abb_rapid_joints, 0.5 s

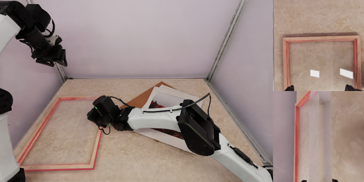R joints 65 149 121 0 7 74, 316 231 82, 47 75 -47, 3 -54 -84, 25. L joints -6 116 142 -90 -3 -6, 438 364 303, 44 1 -90, 1 -100 -1, 54. Camera -86 3 579, 77 0 -64, 0 -100 0
T_ROB_R: MoveAbsJ [65.3,149.4,121.2,0.4,6.6,74.5], vmax, fine, tool0;
T_ROB_R: g_MoveTo 25.1;
T_ROB_L: MoveAbsJ [-5.8,116.5,142.2,-89.7,-3.0,-5.8], vmax, fine, tool0;
T_ROB_L: g_MoveTo 53.9;

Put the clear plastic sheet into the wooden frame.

T_ROB_R: MoveAbsJ [64.8,140.2,107.1,-0.7,7.5,72.6], vmax, fine, tool0;
T_ROB_R: g_MoveTo 25.3;
T_ROB_L: g_MoveTo 54.1;
